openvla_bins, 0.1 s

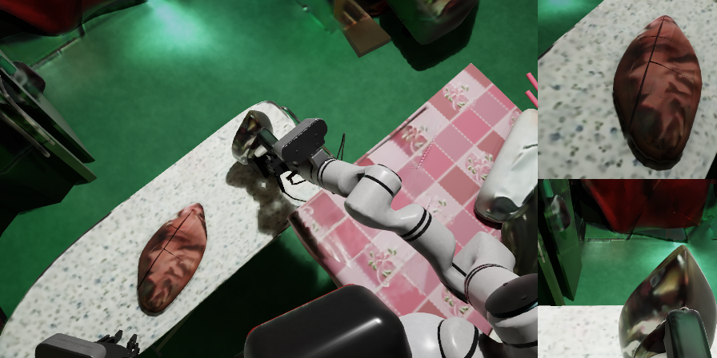R 19 -56 949, -45 -23 86, 74 -64 22, 26. L -285 318 864, 12 -17 98, 97 24 -8, 26. Camera 1038, 0 -32 -95

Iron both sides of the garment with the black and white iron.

126 129 125 127 125 116 0 128 128 128 128 128 128 102
